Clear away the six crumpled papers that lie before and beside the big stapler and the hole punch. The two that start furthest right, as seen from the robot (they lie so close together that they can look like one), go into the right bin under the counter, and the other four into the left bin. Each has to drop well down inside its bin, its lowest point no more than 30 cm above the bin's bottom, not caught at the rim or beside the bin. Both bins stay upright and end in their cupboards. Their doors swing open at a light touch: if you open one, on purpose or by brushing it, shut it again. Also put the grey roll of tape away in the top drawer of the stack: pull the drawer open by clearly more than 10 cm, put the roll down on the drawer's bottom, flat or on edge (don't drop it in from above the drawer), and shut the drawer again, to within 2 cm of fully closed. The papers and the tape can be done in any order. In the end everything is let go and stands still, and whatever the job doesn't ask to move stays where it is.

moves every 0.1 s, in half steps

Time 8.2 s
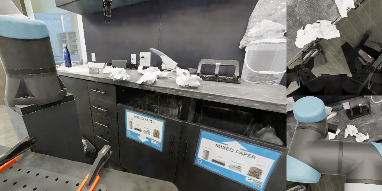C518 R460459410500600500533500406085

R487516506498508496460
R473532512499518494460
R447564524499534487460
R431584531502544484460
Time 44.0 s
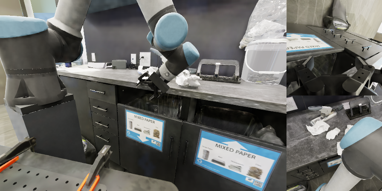C518 R503544394444571541427433515085

R517418488429488479500
R527412507434488466500
R535408519438484460500
R540408546450472452500
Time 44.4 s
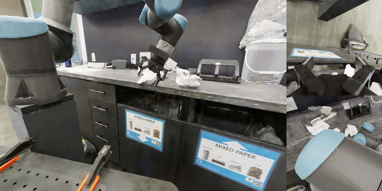C518 R507529396458591503414459530085

R542408564459460453500
R531420585475444459500
R523430590482434471500
R507448593489428485500
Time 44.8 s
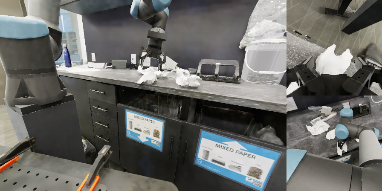C518 R511516411484596477401484501085

R502456591490426493500
R495468577491434500500
R496474563493444503500
R497482541495462502500
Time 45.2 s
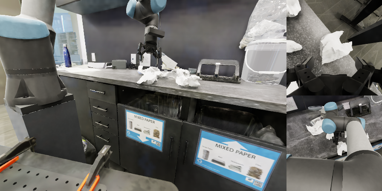C518 R511510424495595468408483464085

R497488532496470502500
R500492515498484501500
R501496508498494501500
R504496500
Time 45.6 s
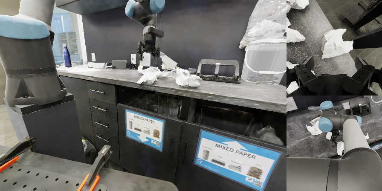C518 R510509427498594466412482456085

R503498501
R504496500
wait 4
R501518493
R501538487
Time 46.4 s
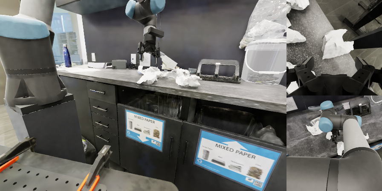C518 R511511426498594466412482456085

R499566478500498500500
R498580472
R498578472
R497564475
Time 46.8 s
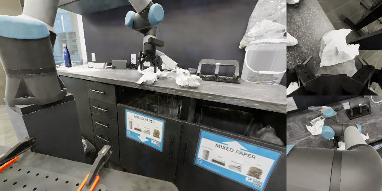C518 R511523422498594466412482455085

R498548481
R497540484
R498524490
R495512494
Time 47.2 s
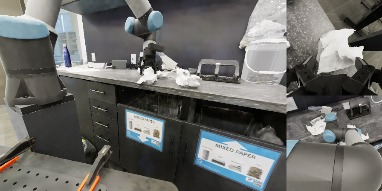C518 R511529420498594466412482455085

R497504497
R497504497
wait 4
R499500498500498500460
R500500500500498500460
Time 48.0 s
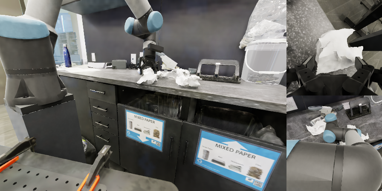C518 R510530419498594466413482455076

R500500500500500500460
R500498500502500499460
R500498500502500499460
R501498502500500500460
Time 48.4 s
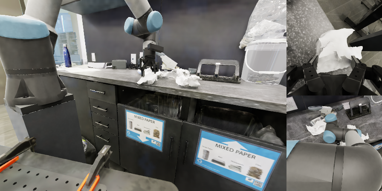C518 R510529419499594466413482455065

R501500502500500500460
hold
hold
hold
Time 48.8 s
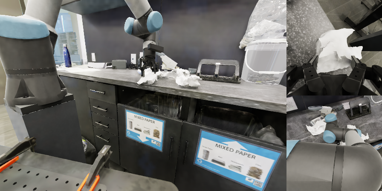C518 R510530419499594466413482454065

hold
R500476500
R499452498
R499442498
R500448500
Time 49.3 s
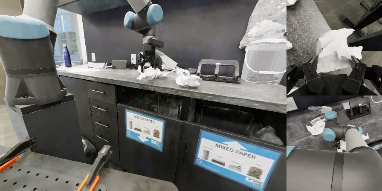C518 R510522419498594466413482454065

R501470502
R503486501
hold
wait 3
R486498489505500511490
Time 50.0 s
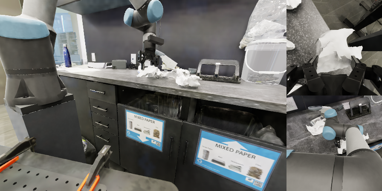C518 R510520419498594467413482454064

R470498476508500523490
R440498450520498544490
R422498434528496558490
R414508420539500563490
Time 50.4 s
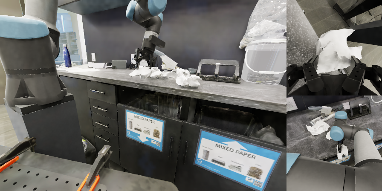C518 R499519410472594479421465450064

R416520421543504562490
R427554425551520554490
R437576432553532549490
R462598454551548536490
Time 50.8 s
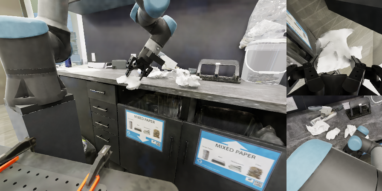C518 R487529397442580514427457447064

R480602470546556530490
R507600501540562521490
R524592520537564519490
R537574538534556511490
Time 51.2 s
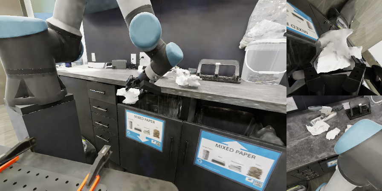C518 R489547398446564555416458467064

R540558539533550509490
R544542544533546505490
R547538547533546505490
R553534551535546504490
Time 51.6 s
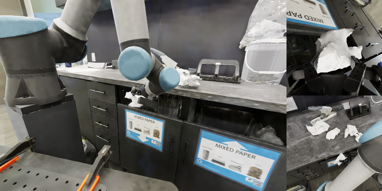C518 R498555406465548581409461484064

R557532553536546506490
R560530556535544504490
R561528558530540504490
R551526556521528502490
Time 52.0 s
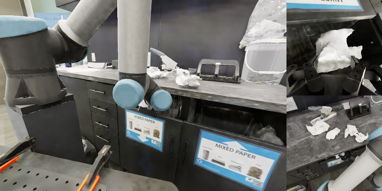C518 R510560416489529595408461501064

R543526551514520502490
R531528550504508498490
R527532549499504494490
R521530547495500489490
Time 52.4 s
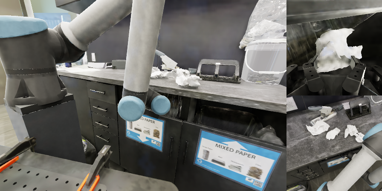C518 R517564425495527596407464506064

R518530545494500487490
R514526542494500483490
R514526540495500480490
R509522535497500479490
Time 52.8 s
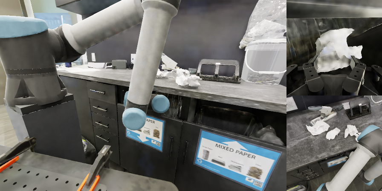C518 R520569433499530595403475507063

R508520532497500479490
R502512519499500487490
R499508507
R497504499
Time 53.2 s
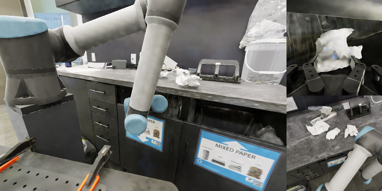C518 R521570436501530595402483507063

hold
hold
R498502501498500501521
R498500501498500501521
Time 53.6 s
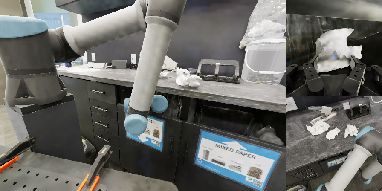C518 R521571436501531595402483507066

R498500501500500500521
R498498501500500500515
hold
hold
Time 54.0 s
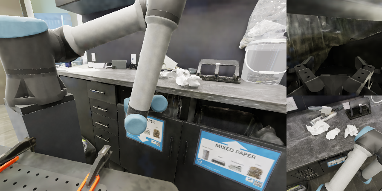C518 R521571436501531595402482507084

hold
hold
hold
hold
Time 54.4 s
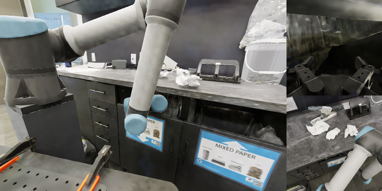C518 R521571436501531595402482507084

hold
hold
hold
hold
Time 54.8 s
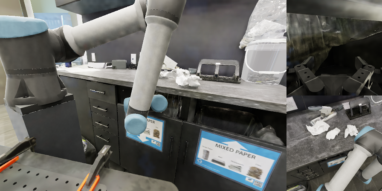C518 R521571436501531595402482507084

hold
hold
R497504479500494496490
R495506460499490492490
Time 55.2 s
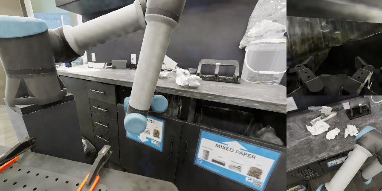C518 R520571434500531595401484505079

R494504437500484485491
R494500428498482481500
R493496416499478474500
R492492409498476472500
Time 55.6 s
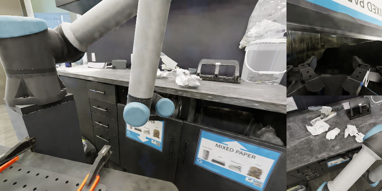C518 R519571421492533594400496493074

R492488398500468465500
R490486390501460462500
R497476376504450456500
R504468367506444456500
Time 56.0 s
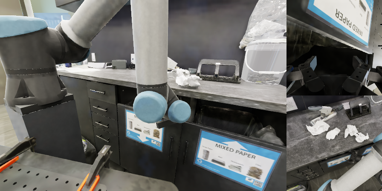C518 R517568400475535590408520467074

R519452371513442455500
R531444383513444457500
R550426401518448461500
R562414413518450466500
